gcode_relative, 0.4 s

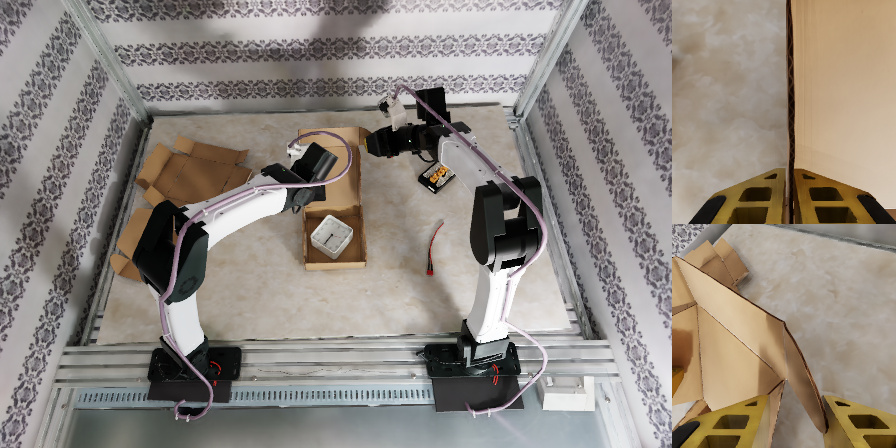R 479 -100 183, 41 73 -54, 65 -65 -39, 24. L 397 66 126, 63 6 -77, 6 -100 -3, 1. Camera -169 -28 936, 49 2 -87, -1 -100 -2

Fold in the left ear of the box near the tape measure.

T1 G91 G1 X-2.4 Y2.3 Z1.3 A-0.3 B-0.3 C-0.6 S0.0
T2 G91 G1 X-0.9 Y0.1 Z-0.9 A0.0 B0.0 C0.0 S0.0
